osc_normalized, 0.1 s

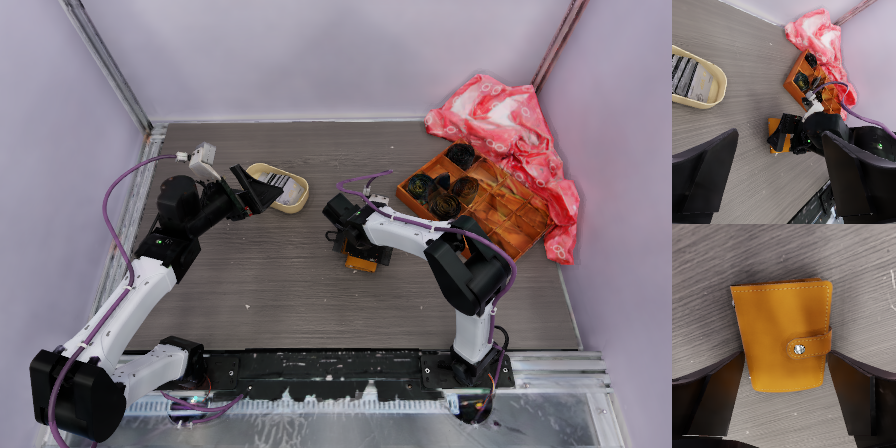R 286 -87 20, 38 -15 -91, -31 -95 3, 88. L 322 133 252, 78 -58 -25, -29 -67 68, 89. Camera -158 -29 966, 49 1 -87, -1 -100 -2

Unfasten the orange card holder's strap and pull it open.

[0.000, -0.003, 0.036, 0.000, 0.000, 0.000, -1.00, 0.000, 0.000, 0.000, 0.000, 0.000, 0.000, -1.00]
